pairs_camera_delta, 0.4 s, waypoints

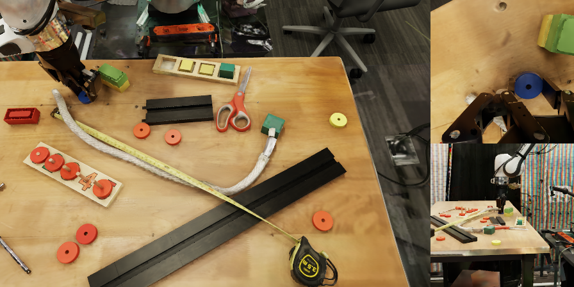R -309 -120 656, 0 47 88, 93 32 -17, 35. Camera 541, -1 -46 -89

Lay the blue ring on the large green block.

position x=+39 y=-17 z=-50 grip=-35
